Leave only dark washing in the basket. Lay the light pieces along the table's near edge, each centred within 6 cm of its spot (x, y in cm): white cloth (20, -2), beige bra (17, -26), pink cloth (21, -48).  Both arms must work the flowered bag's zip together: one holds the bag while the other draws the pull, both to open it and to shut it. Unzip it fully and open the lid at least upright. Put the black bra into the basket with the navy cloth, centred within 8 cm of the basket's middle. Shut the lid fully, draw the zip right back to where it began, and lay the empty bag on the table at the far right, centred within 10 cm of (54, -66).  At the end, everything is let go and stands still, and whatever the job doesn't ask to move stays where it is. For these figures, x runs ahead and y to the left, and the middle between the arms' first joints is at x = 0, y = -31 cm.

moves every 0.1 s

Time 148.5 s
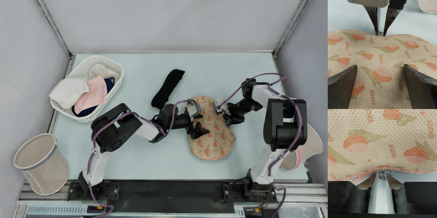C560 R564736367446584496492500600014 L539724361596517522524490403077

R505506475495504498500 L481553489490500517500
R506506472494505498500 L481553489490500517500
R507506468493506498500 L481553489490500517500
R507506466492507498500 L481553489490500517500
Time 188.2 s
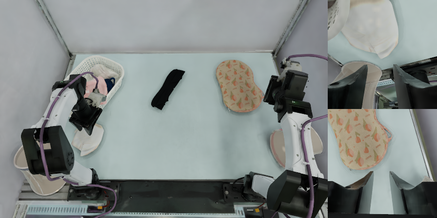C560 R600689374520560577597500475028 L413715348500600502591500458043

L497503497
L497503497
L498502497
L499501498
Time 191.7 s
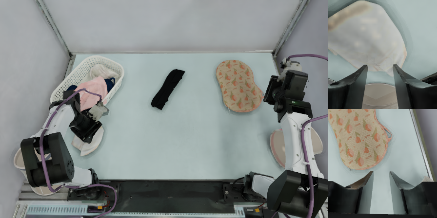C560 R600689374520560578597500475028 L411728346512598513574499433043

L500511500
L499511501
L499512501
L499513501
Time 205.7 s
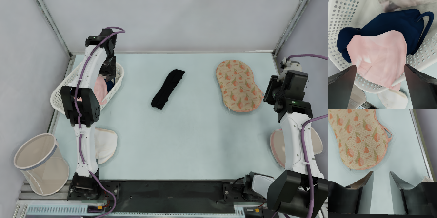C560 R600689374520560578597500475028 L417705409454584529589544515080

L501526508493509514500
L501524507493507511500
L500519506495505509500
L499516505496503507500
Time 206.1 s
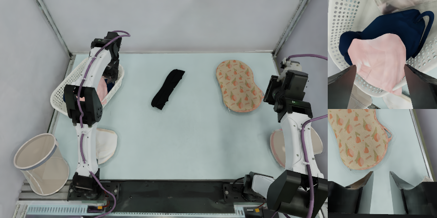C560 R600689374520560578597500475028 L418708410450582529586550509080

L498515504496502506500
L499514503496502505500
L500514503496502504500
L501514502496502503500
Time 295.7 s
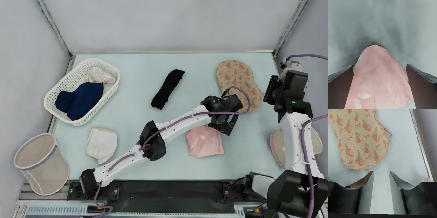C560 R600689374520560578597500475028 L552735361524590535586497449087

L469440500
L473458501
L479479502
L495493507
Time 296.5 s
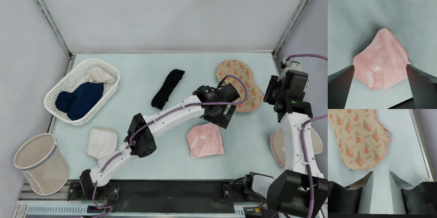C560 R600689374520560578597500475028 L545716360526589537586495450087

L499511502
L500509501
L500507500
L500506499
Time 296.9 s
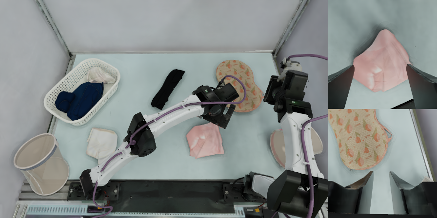C560 R600689374520560578597500475028 L545717361527589536586495449087

L500506499
L500505499
L499504499
L499503499
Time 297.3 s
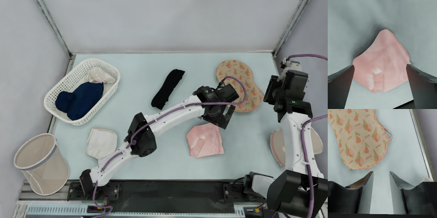C560 R600689374520560578597500475028 L545719361526590536586495449087

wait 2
L500497500
L501496500
L501496500
L501496500
L500496500
L501496500
L501497500
L500497500
L500497500
L488493509501500500494
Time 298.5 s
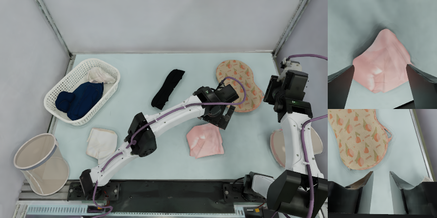C560 R600689374520560578597500475028 L544720361525590535586495449087

L477489517502500500494
L465486524503500500488
L461474531504500497488
L465463534506501494488
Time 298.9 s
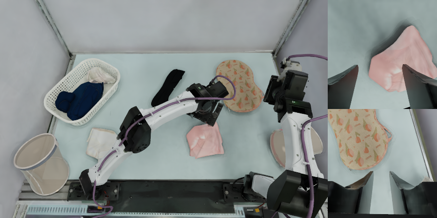C560 R600689374520560578597500475028 L533722366519592534587500451072

L469461533507502492488
L470467529506503494488
L468475526505503496488
L467478526505503497488
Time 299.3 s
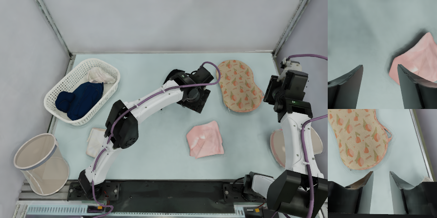C560 R600689374520560578597500475028 L523714376523590538587498452056

L465479526505503498488
L464477526505503498488
L465474526505503497488
L464475525505503497488
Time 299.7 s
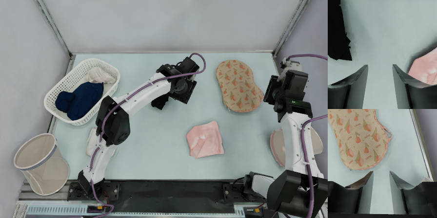C560 R600689374520560578597500475028 L512712384522589540588500452041

L463476524504503497488
L463478523504503498488
L462481521504503498488
L460484519504503498488
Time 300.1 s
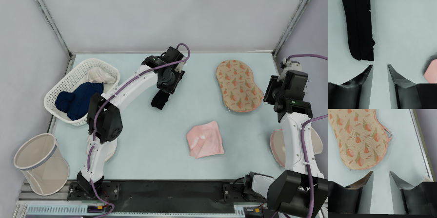C560 R600689374520560578597500475028 L499707393522588542588500453022

L459486517504503498488
L460486517504503497489
L460487518504503497491
L460489516504503497493
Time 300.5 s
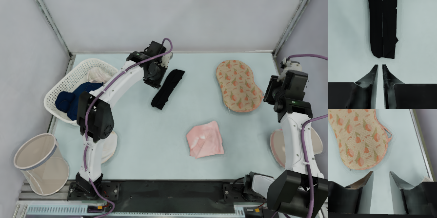C560 R600689374520560578597500475028 L485707399522588543589501454005

L460492515504502497495
L459494513504502497500
L460494513504502497500
L461493513504502497500
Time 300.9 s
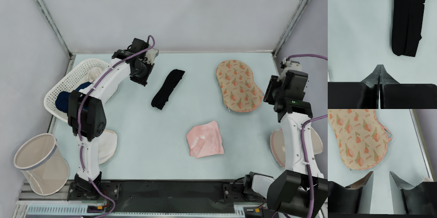C560 R600689374520560578597500475028 L470708404521588543590500455000

L461493514504502497500
L461494513504503497500
L460495512504503497500
L460495512504503498500
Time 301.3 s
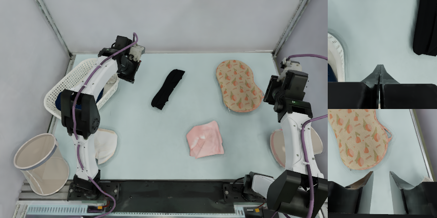C560 R600689374520560578597500475028 L456709409521588544590500457000

L460495512504502498500
L461496513504502498500
L462498513504502497500
L463500514503503497500
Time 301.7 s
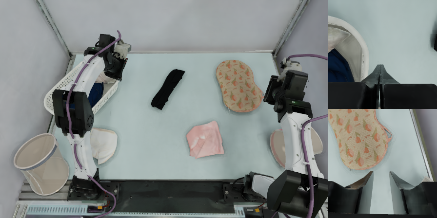C560 R600689374520560578597500475028 L444709412520587545591500459000

L467510515503503498500
L474517516503503498500
L485521514502504498500
L496526511501504498500
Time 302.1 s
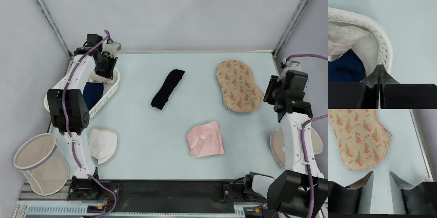C560 R600689374520560578597500475028 L432711416520586548592501460000

L502528508500504498500
L505529505500503498500
L505525503500503498500
L505523502500502498500
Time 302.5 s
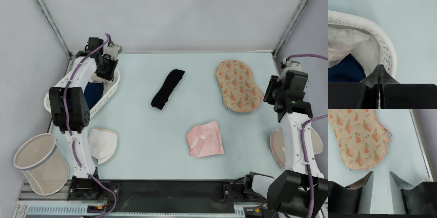C560 R600689374520560578597500475028 L432716417520585548591501459000

L505520503500502498500
L505520503500502498500
L505521502499502498500
L506522500498502498500
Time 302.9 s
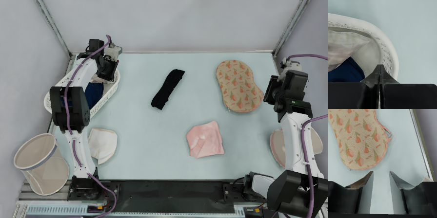C560 R600689374520560578597500475028 L432719418520585549591502459000

L506522500498502498500
L506521499499502498500
L506518498499502498500
L506515498499502498500
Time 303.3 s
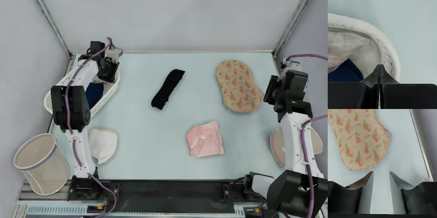C560 R600689374520560578597500475028 L432722419520585548591501459000

L506511499499502498500
L506510499499502498500
L506510498499502498500
L506510498499502498500
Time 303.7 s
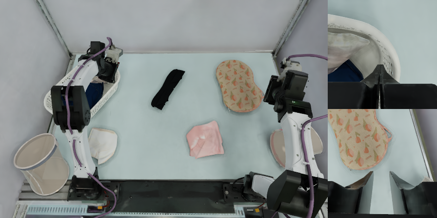C560 R600689374520560578597500475028 L432722419521585549591501459000

L505510498498502498500
L504508498
L502505499
hold
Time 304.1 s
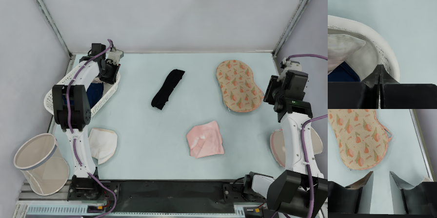C560 R600689374520560578597500475028 L433725418523585547591499458000

L500498500
hold
L500498500
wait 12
L502499504
L505498508
L506499511
L506501514
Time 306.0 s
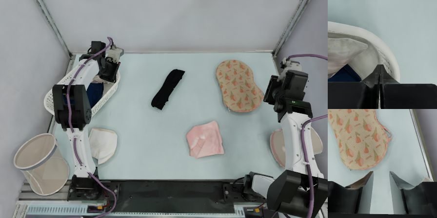C560 R600689374520560578597500475028 L433723421523585548590499457000

L508505512
L509505512
L509505511
L507504510
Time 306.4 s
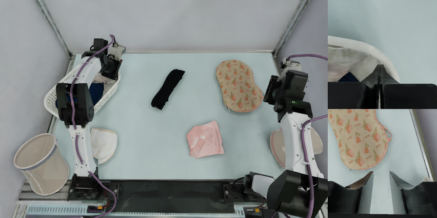C560 R600689374520560578597500475028 L435724424524585548590499456000

L507504508
L508505508
L509505510
L509505510
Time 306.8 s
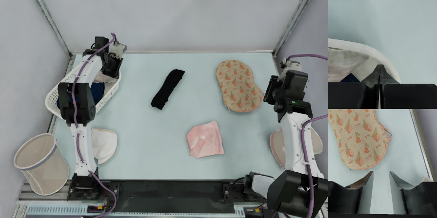C560 R600689374520560578597500475028 L436723426524585547590499457000

L508505508
L506505505
L505505503
L505505502
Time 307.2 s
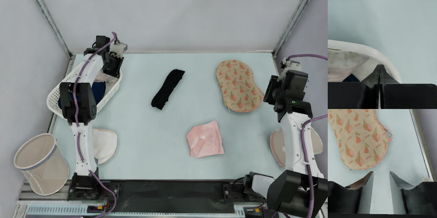C560 R600689374520560578597500475028 L437723428524585547590499457000

L505505502
L505505503
L504505503
L503505502
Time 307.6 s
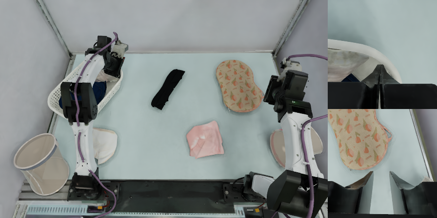C560 R600689374520560578597500475028 L438724428523586546590499457000

L501503501
hold
L499499502
L499499502
L499499502
L499499502
L499499502
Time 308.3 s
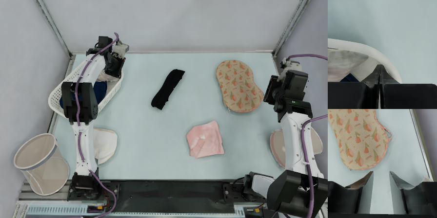C560 R600689374520560578597500475028 L438725428523586546591499458000

L499499502
hold
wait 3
L499500502
L500500505
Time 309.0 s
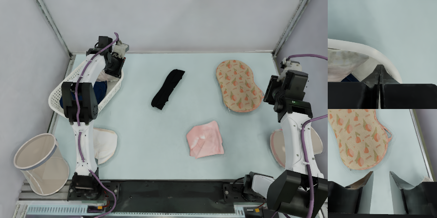C560 R600689374520560578597500475028 L438725428523585547591499458000

L500500507
L501500508
L501500504
hold
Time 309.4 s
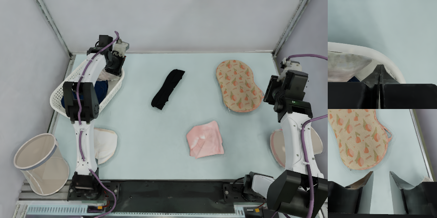C560 R600689374520560578597500475028 L438725431522585548591500458000

L494496492
L488492486
L481479483
L475464481
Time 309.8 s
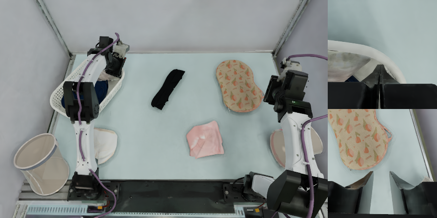C560 R600689374520560578597500475028 L438727430522586546591499458000

L464452484500498497500
L454445486502495496500
L457448489503494495500
L457457488502492494500
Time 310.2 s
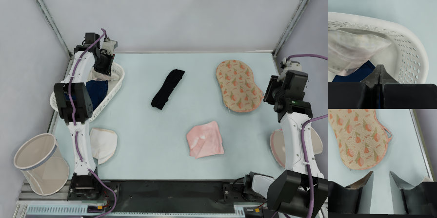C560 R600689374520560578597500475028 L425719428521586547593497464000

L459467489500491493500
L461474488499491492500
L457476489499489491500
L454481489498487490500
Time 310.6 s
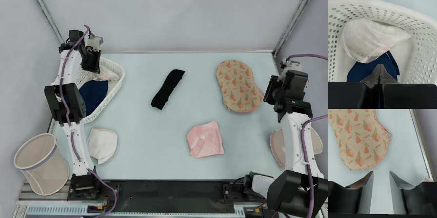C560 R600689374520560578597500475028 L412714428520584551596493473000

L457486489497488490500
L462499489496489490500
L469514489495491490500
L481522487494493491500
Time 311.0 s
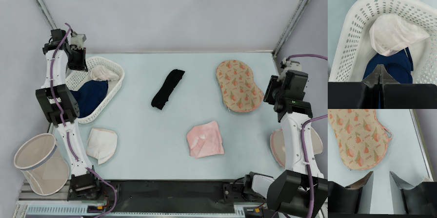C560 R600689374520560578597500475028 L399712428518582554598488485000

L490526488495496492500
L496526490496498494500
L498523493497499495500
L497513496499499496500
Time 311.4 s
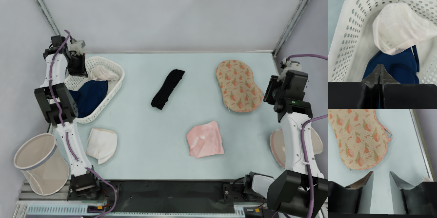C560 R600689374520560578597500475028 L398719426520584551598485488000

L496510496500499497500
L497513495499500497500
L497514492498500497500
L496511493499499497500
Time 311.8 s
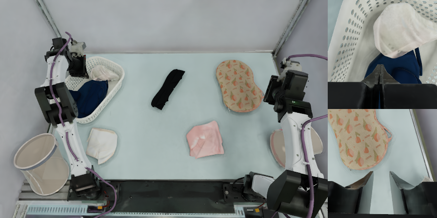C560 R600689374520560578597500475028 L398723427520583552598485488000

L496511493499499497500
L496511493499499497500
L496507493499499497500
L495503494499499497500
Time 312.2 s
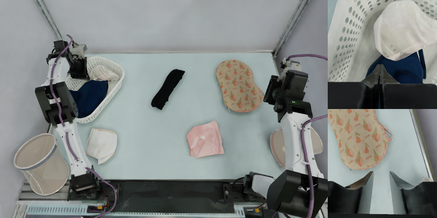C560 R600689374520560578597500475028 L398726427520583552598485488000

L496501493499500497500
L496501493499500497500
L496501493498500497500
L496501492498499497500
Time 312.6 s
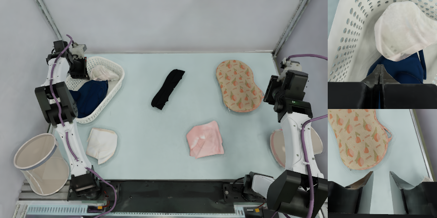C560 R600689374520560578597500475028 L398726427520583553598484488000

L497501492498499497500
L499501493498500498500
L502501494
L504499496
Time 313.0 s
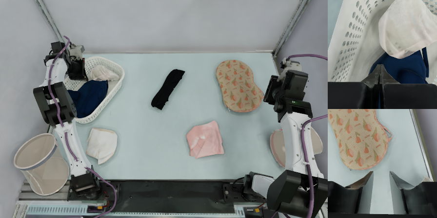C560 R600689374520560578597500475028 L396727425521583552598482489000

L503499497
L502498498
L501496500
L501496501
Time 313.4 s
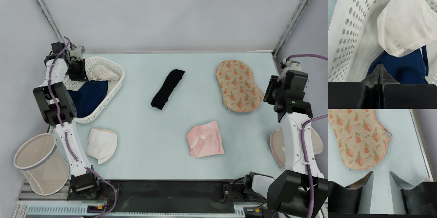C560 R600689374520560578597500475028 L397727424522584550598481489000

L501496501
L501496502
L500496502
L500496502
L499496501
L499496501
L499496501
L499496501
L499496501
L499497501
L500496501
L500497501
L504497499
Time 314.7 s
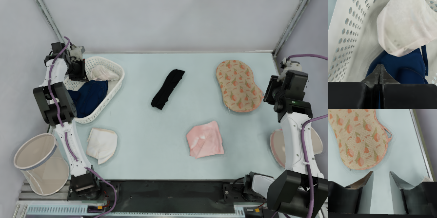C560 R600689374520560578597500475028 L397727424522583551598481489000

L507498497
L510500495
L512501496
L514502497
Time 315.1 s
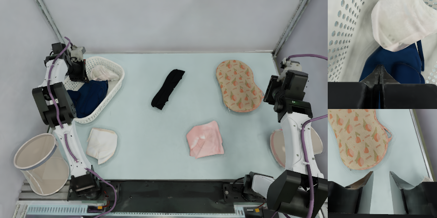C560 R600689374520560578597500475028 L399725422522583551598482488000

L515503498
L513503498
L510503499
L508504499500497500500
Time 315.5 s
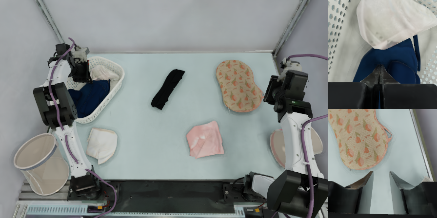C560 R600689374520560578597500475028 L403725421523583551597481486000

L507504499500497500500
L508505499499497500500
L509505498499497501500
L507505499499497501500
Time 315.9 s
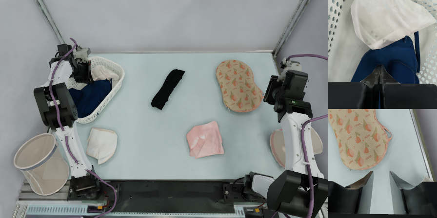C560 R600689374520560578597500475028 L405725420523583551597481487000

L504505500
L501504501500497500500
L499505502500497500500
L499505501499497500500
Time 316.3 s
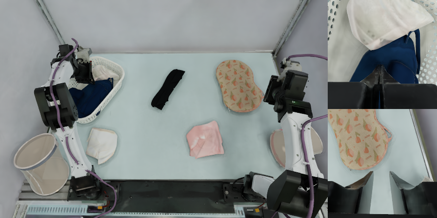C560 R600689374520560578597500475028 L406725420523583551597481487000

L499505501
L499505501
L499505501
L500505501
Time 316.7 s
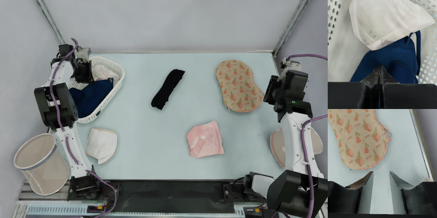C560 R600689374520560578597500475028 L406725420522583552598481489000

L501505500
L501504500
L501504499
L501504499
L500504499
L500504499
L500504499
L500504499
L500504499
L500504499
L500504499
L500504499
L500504499
L500503499
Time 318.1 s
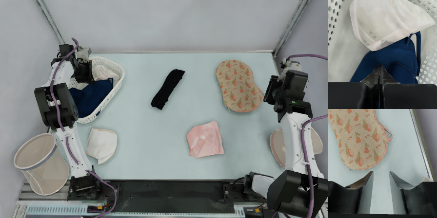C560 R600689374520560578597500475028 L406725420521583552598482489000

L500503499
L500502499
hold
hold
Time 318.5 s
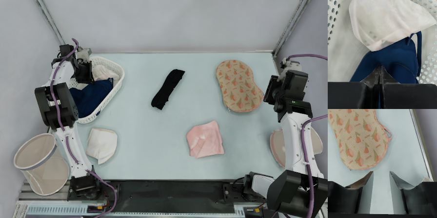C560 R600689374520560578597500475028 L406726420521583551598481489000

hold
L495488502500500500540
L490477504500500500540
L492463508501496500540
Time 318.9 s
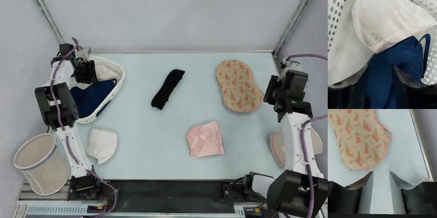C560 R600689374520560578597500475028 L406724421521583551598482489040

L497452510501493500540
L500460508501485499540
L503471506500478499532
L505487504499473498510
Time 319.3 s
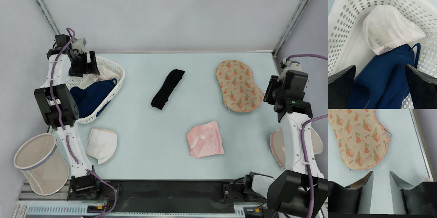C560 R600689374520560578597500475028 L404715424516582554598482498082

L509489505500472498505
L509487507502470499500
L505480511505469500500
L502475513507468501500
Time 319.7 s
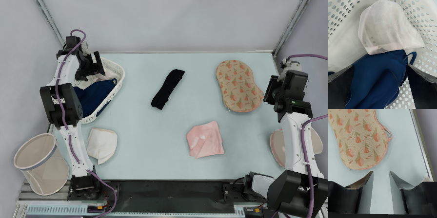C560 R600689374520560578597500475028 L409719424504586551595481526087

L501472514508468501500
L501472514509467501500
L502472513509467501500
L501472514509468502500
